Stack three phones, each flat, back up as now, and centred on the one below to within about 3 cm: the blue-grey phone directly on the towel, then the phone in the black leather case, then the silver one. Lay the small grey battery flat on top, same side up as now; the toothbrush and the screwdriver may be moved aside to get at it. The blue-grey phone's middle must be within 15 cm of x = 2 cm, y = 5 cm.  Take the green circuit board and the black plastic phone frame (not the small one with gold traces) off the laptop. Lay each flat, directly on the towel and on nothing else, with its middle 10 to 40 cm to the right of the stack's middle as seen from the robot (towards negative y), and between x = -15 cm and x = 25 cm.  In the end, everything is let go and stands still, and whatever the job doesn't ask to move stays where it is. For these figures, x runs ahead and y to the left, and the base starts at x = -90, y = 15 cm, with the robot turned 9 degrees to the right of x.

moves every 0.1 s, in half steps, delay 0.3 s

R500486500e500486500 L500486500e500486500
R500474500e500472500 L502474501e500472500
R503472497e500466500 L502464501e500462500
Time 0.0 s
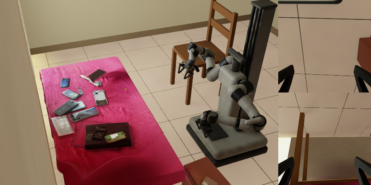C535 R589858810448582474539496408089e652856880 L622914711501600503535503406089e698856674

R506480496e502464501 L501464496e501460503
R503466499e502456501 L503460499e502454505
R500454500e502454501 L503456499e502452505
R500456500e503454499 L502458501e502454505
R504462500e504452500 L504458501e502452505
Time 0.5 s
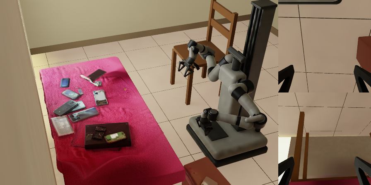C535 R589852810449582474539495408089e652851880 L621908711501600503535503406089e698851673

R503458499e503454499 L503456499e502452505
R500450500e500454500 L504456501e502454505
R501460498e502456501 L504460501e502456505
R503464499e503454499 L503456499e502452505
R503452499e503454499 L504456501e502452505
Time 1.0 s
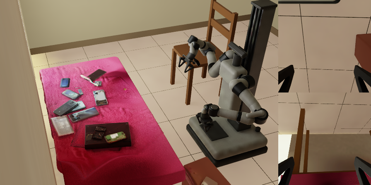C535 R588842810448581474539496408089e652842880 L621899711500600503535503406089e698842673

R502456501e503456499 L504460500e502454505
R504464500e504454500 L503456499e502452505
R502454501e503454499 L503456499e500452504
R500456500e504454500 L503458499e502454505
R503464499e504452500 L503456499e502452505
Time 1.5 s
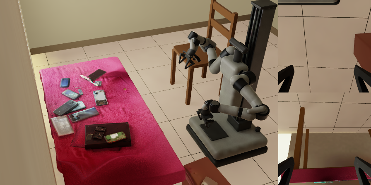C535 R589836809449582474539495408089e651835880 L622892711501600503535503406089e698834673

R503458499e504454500 L501454498e500450504
R502460501e504454500 L500456500e500454504
R502460501e506452500 L502456501e502452507
R503458499e504452500 L502456501e502452505
R501450498e503452499 L504458501e502452505
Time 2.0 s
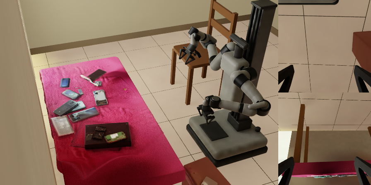C535 R589825809448581474539495408089e651825880 L621882711501600503535502406089e698825673

R500456500e503454499 L504460500e502456505
R503466499e504454500 L506460500e502452505
R502456501e504454500 L506458502e502452505
R503456499e504454500 L504460500e502454505
R502462501e506452500 L504458501e502452505
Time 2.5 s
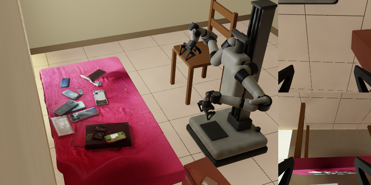C535 R589817810448582474539495408089e651816880 L621873711500600503535503406089e698816673

R503460499e504454500 L504456501e502452505
R502452501e502454501 L504456501e500454504
R503458499e503456499 L504460501e502456505
R503464499e504454500 L503458499e502452505
R502454501e503454499 L503456499e500452504
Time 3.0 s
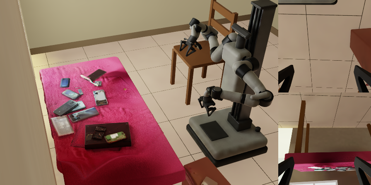C535 R589807810448581474539495408089e652807880 L621864711500600503535503406089e698807673

R500456500e503454499 L503458499e502454505
R503464499e504452500 L504458501e502452505
R503456499e503452499 L504456501e502452505
R503456499e504454500 L503460499e502456505
R502460501e506452500 L506458502e502452505
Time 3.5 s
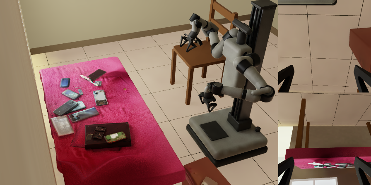C535 R589800810448581474539495408089e651800880 L621857711501600503535503406089e698799673

R502458501e504452500 L504456501e502452505
R502462501e504454500 L504458501e502454505
R502474501e506464500 L502470501e502466507
R503472499e504466500 L503470499e502466505
R502470501e503464499 L502468501e502464505
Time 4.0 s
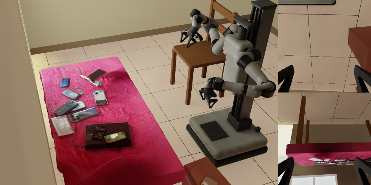C535 R589790810448581474539495408089e651791880 L621847711501600503535502406089e698790673

R503456499e503456499 L504462501e502456505
R500456500e503454499 L503460499e500454504
R503464499e504452500 L504458500e502452505
R503458499e503454499 L504456500e502452505
R503458499e504454500 L504460501e502456505
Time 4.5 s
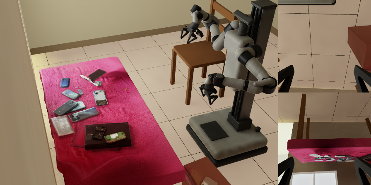C535 R588783810447581473539495408089e651784880 L621841711500600503535502406089e698784673

R502460501e506452500 L502456501e502452507
R502458501e504452500 L502456501e500452504
R500450500e503454499 L504456501e500452504
R503458499e503454499 L504460500e502454505
R505466498e504454500 L504458500e502452505
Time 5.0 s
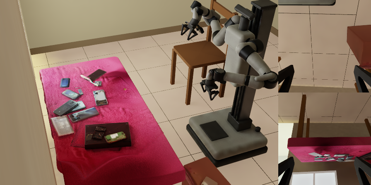C535 R589775810449582474539495408089e652774880 L621831711500600503535502406089e698774673

R502454501e503454499 L504456501e500452504
R500456500e503454499 L504458501e500454504
R503462499e504452500 L504458500e502452505
R503458499e503454499 L504458500e502454505
R502458501e504454500 L504460501e502456505
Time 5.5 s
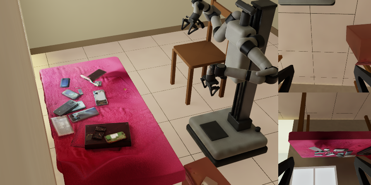C535 R589765810448581474539495408089e651766880 L621822711500600503535502406089e698765673

R502472501e506464500 L502468501e502464507
R503486499e504478500 L502482501e500478504
Re502492501 L502494501e502490505
Re502496501 Le502496505
Re502496501 Le502496505
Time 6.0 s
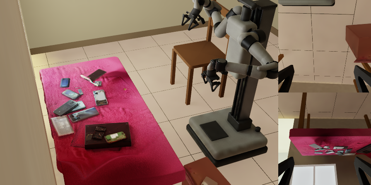C535 R588758810448581474539496408089e651758880 L621814711501600503535503406089e698757673

Re502496501 Le502496505
hold
hold
hold
hold
hold
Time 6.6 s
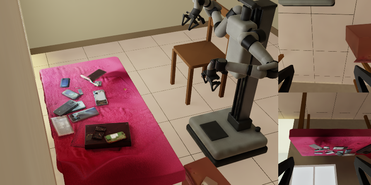C535 R589758809448581474539496408089e652758880 L622814711501600503535503406089e697756673

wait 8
R497502514 L499484504
R495506526499502504500 L495468509
R488514549499502508500 L489436519
R487522563498502510500 L484414526495500502500e477428493
R484530584498504512500 L478390535494502504500e471416493
R481532596497504514500e537572482 L473372533493502506500
R480526593497506514500e522576476 L472372530493502506500
R478514581497506518500 L480388537
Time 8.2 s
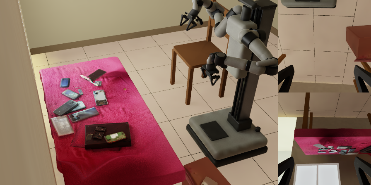C535 R586763820444579474538497408089e659763880 L620803716503600504536502407089e694749672

R482508566498504516500 L482408530
R490518560498502510500 L478416518494500504500e482420515
R496518550 L486440514e488438515
R500506534499502504500 L488454510
R500498513 L493474508
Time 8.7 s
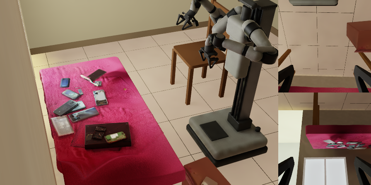C535 R581771838436572474536499407089e667775876 L616778724501600501535501406089e687733673

R499494502 L500492506
R500494500 L501496503
R500494500 L501496503
R500494500 L501496503
R501494498 L500496500
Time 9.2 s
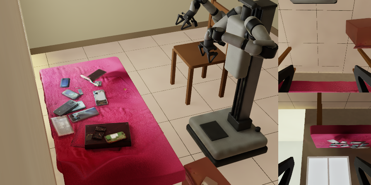C535 R581773844434571475535499406089e670779874 L614771725500600500535500406089e686726675

R500496500 L500496500
hold
R499496502
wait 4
B505500499
B510501499
B515501499
B518501499
B519502500
B519502500
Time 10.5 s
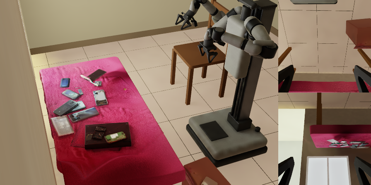C535 R580773844434571475535499406089e669779873 L613771725500600500535500406089e685726675

B519502499
B519502499
B519502499
B519502499
B519502500
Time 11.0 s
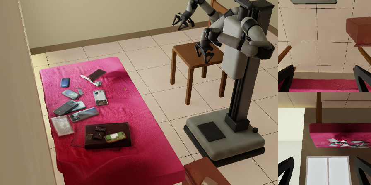C535 R575773842434571475535499406089e664779871 L608771723500600500535500406089e679726672

B519502500
B519502499
B519502499
B518502500
B518502500
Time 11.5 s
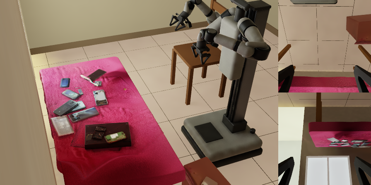C535 R569773839434571475535499406089e658779869 L602771720500600500534500406089e673726670

B518502499
B519502499
B519502499
B519502499
B519502500
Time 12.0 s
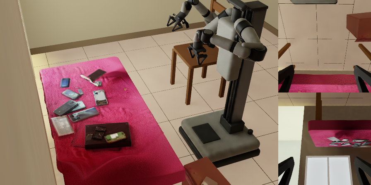C535 R564773837434571475535499406089e653779866 L597771718500600500534500406089e668726668

B519502500
B519502499
B519502499
B519502499
B519502500
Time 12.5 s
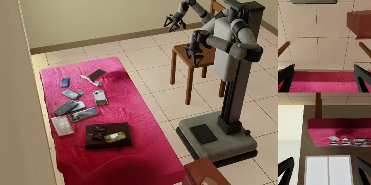C535 R558773835434571475535499406089e647779864 L591771716500600500534500406089e662726665

B519502500
B519502500
B519502499
B519502499
B519502499
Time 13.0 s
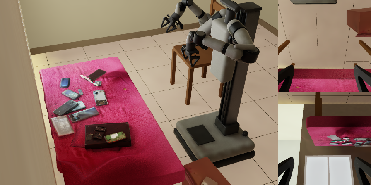C535 R553773832434571475534499406089e642779861 L585771713500600500534500406089e656726663

B519502499
B519502500
B519502500
B519502499
B519502499
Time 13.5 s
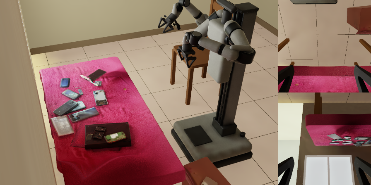C535 R547773830434571475534499406089e637779859 L579771711500600500534500406089e651726660

B519502499
B519502500
B519502500
B519502500
B518502499
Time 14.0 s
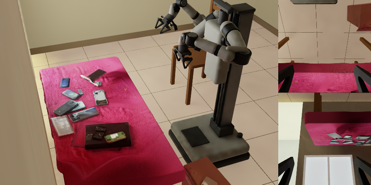C535 R542773828434571475534499406089e631779857 L574771709500600500534500406089e645726658

B518502499
B518502499
B519502499
B519502500
B519502500
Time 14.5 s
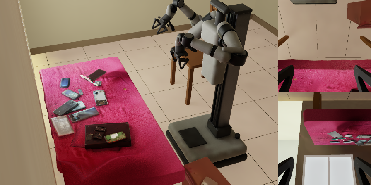C535 R536773826434571475534499406089e626779854 L568771706500600500534500406089e639726655

B519502499
B519502499
B519502500
B519502500
B519502499
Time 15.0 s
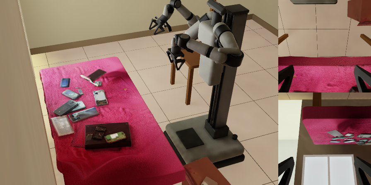C535 R531773824434571475534499406089e621779852 L563771704500600500534500406089e634726653

B519502499
B519502499
B519502499
B519502500
B519502500
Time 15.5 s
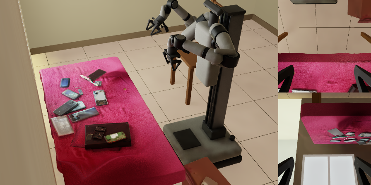C535 R526773821434571475534499406089e615779850 L558771702500600500534500406089e629726651

B519502499
B519503499
B519503500
B519502499
B519502499
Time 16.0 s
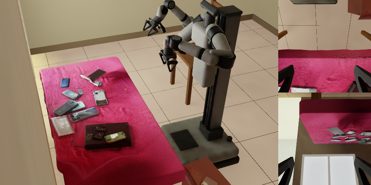C535 R520773819434571475534499406089e609779847 L551771699500600500533500406089e622726648

B519502500
B518502499
B519502499
B519502499
B519502500
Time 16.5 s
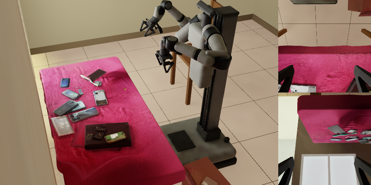C535 R515773817434571475534499406089e604779845 L546771697500600500533500406089e617726646

B519502500
B519502499
B519502499
B519502499
B519502500
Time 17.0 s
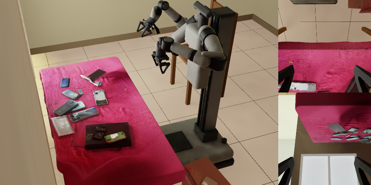C535 R509773814433571476534499406089e598779842 L540771695500600500533500406089e611726643

B519502500
B518502499
B518502499
B519502499
B519502500
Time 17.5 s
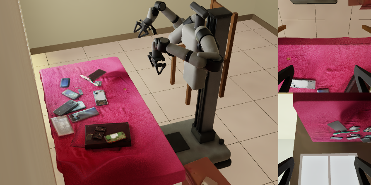C535 R503773812433571476533499406089e593779840 L534771692500600500533500406089e605726641

B519502500
B519502499
B519502499
B519502499
B519502500
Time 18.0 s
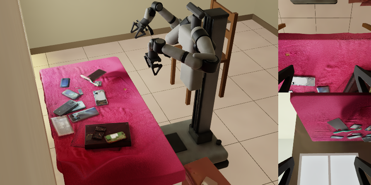C535 R498773810433571476533499406089e587779837 L529771690500600500533500406089e599726639

B519502500
B519502500
B519502500
B519502499
B519502499
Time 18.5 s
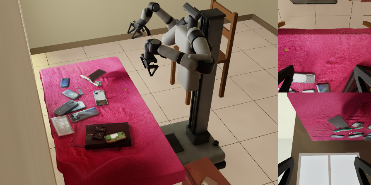C535 R493773808433571476533499406089e582779835 L524771688500600500533500406089e594726636

B519502499
B518502500
B513502500
B509502500
hold
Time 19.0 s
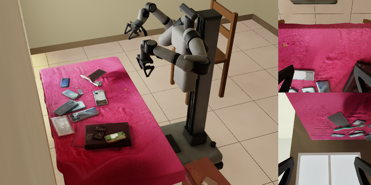C535 R486773805433571476533499406089e576779833 L517771686500600500533500406089e588726634

hold
hold
hold
hold
B505501499
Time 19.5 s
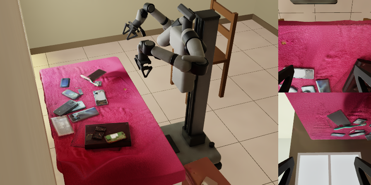C535 R484773804433571476533499406089e574779832 L515771685500600500533500405089e585726633

B510501500
B515500500
B518500500
B519500500
B519500500
B519500500
B519500500
B519500500
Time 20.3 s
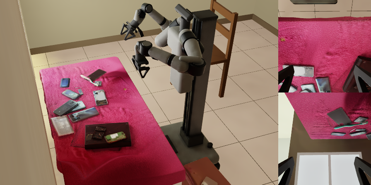C535 R480773802433571476533499406089e570779830 L511771683500600500533500405089e581726631

B519500500
B519499500
B519499500
B519499500
B519499500
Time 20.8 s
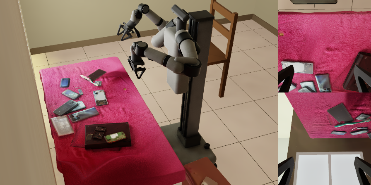C535 R474773800433571476533499406089e564779828 L505771681500600500533500405089e575726629

B518499500
B518499500
B518499500
B519499500
B519499500
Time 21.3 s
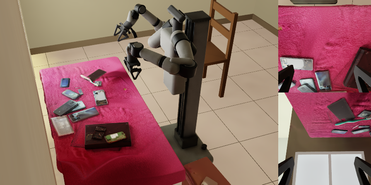C535 R468773798433571476533499406089e558779826 L499771679500600500533500405089e570726627

B519499500
B519499500
B519499500
B519499500
B519499500
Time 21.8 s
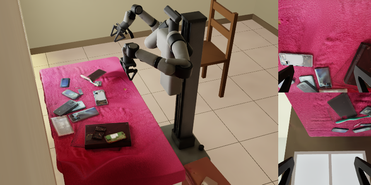C535 R463773796433571476533499406089e553779824 L494771677500600500533500405089e564726625

B519499500
B519499500
B519499500
B519498500
B519498500
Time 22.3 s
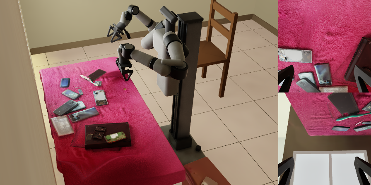C535 R458773795433571476533499406089e547779822 L488771675500600500533500405089e559726623

B519498500
B519499500
B519499500
B518499500
B518499500
